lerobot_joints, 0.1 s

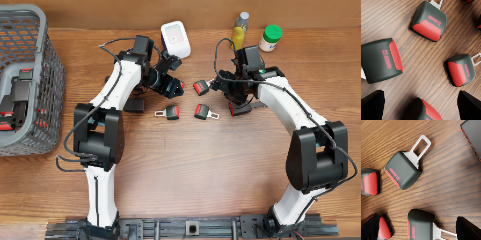R joints 10 111 82 -39 -18 39, 436 -116 93, 31 36 -88, -35 -82 -46, 68. L joints -13 130 105 -51 35 20, 453 41 81, 5 -61 -79, -64 -63 45, 66. Camera 35 46 888, 35 -3 -94, -4 -100 1
{"right_j1.pos": 10.5, "right_j2.pos": 111.1, "right_j3.pos": 81.8, "right_j4.pos": -39.1, "right_j5.pos": -17.5, "right_j6.pos": 38.7, "right_grip.pos": 69, "left_j1.pos": -12.7, "left_j2.pos": 130.1, "left_j3.pos": 105.2, "left_j4.pos": -51.4, "left_j5.pos": 35.5, "left_j6.pos": 19.9, "left_grip.pos": 67}

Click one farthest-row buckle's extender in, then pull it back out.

{"right_j1.pos": 12.2, "right_j2.pos": 108.9, "right_j3.pos": 79.8, "right_j4.pos": -34.1, "right_j5.pos": -15.1, "right_j6.pos": 29.8, "right_grip.pos": 69, "left_j1.pos": -10.4, "left_j2.pos": 126.1, "left_j3.pos": 107.5, "left_j4.pos": -51.6, "left_j5.pos": 32.7, "left_j6.pos": 6.5, "left_grip.pos": 69}
